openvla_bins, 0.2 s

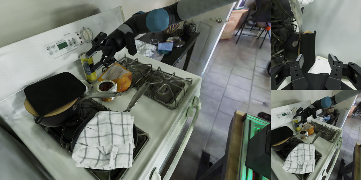R -158 -110 537, -64 69 -33, -16 -54 -82, 55. Camera 510, 1 -71 -70

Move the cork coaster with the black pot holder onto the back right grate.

123 129 132 128 127 128 164
